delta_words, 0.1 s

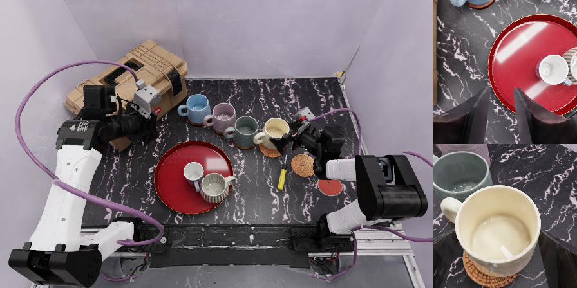R 221 737 490, -66 16 73, 74 -2 67, 90. L -206 584 396, 47 66 59, 78 1 -63, 27. Camera 852, -2 86 51, 100 3 0

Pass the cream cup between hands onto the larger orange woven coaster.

R left 3 down 22 near 11 tipnear 4 ccw 1 close 41 L left 4 down 6 near 9 cw 3 tipright 1 open 1
